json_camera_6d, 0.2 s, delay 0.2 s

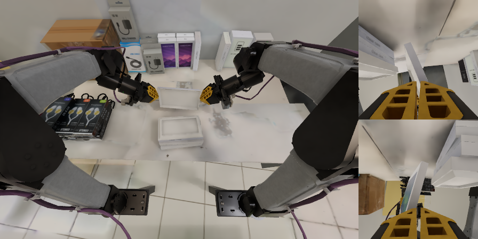R 93 -80 458, -80 32 50, 8 89 -45, 0. L -96 -91 478, 77 22 60, -1 -93 35, 0. Camera 525, -2 -43 -90
{"right": {"position": [0.093, -0.080, 0.458], "rotation": [0.593, 0.319, 0.740, 0.078, 0.891, -0.446], "gripper": 0.000}, "left": {"position": [-0.096, -0.091, 0.478], "rotation": [-0.639, 0.277, 0.718, -0.007, -0.935, 0.355], "gripper": 0.000}}

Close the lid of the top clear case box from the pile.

{"right": {"position": [0.077, -0.068, 0.488], "rotation": [0.530, 0.390, 0.753, 0.063, 0.867, -0.494], "gripper": 0.000}, "left": {"position": [-0.072, -0.067, 0.491], "rotation": [-0.509, 0.421, 0.750, -0.011, -0.875, 0.484], "gripper": 0.000}}
